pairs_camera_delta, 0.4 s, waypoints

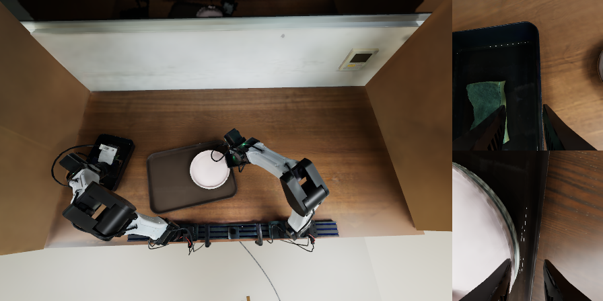R 26 60 910, -24 29 92, 93 -19 31, 30. L -494 49 866, -1 -26 96, 96 27 9, 36. Camera 913, 0 -36 -93

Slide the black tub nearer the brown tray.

R: position x=-11 y=-16 z=-38 rotation rx=+0.7 ry=-0.3 rz=+0.3 | L: position x=+4 y=+16 z=+36 rotation rx=-1.8 ry=+2.1 rz=-0.2 grip=-1
